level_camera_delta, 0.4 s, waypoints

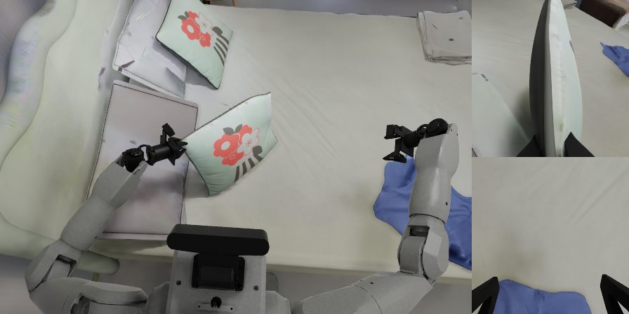R 594 1116 538, -45 89 12, 25 -1 97, 89. L -168 1069 530, 79 38 48, 59 -26 -76, 10. Camera 1434, 1 91 41, 100 -1 0

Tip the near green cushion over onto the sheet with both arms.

R422456494500492519501 L556489504510537503490
